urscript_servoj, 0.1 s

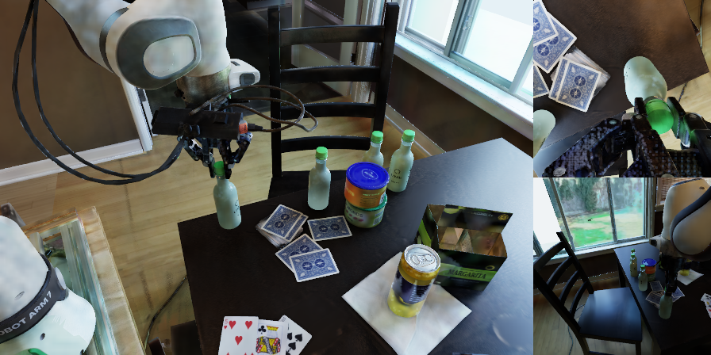R joints 0 -11 17 -162 6 152 -37, 358 103 183, 1 0 -100, -76 65 -1, 25. Camera 172 -406 623, 37 66 -66, 85 -52 -4
servoj([0.0033, -0.1979, 0.2996, -2.8194, 0.1058, 2.6534, -0.6407])
rq_move(181)

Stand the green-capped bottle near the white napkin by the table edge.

servoj([-0.0041, -0.1228, 0.3202, -2.8021, 0.0755, 2.7170, -0.5898])
rq_move(254)
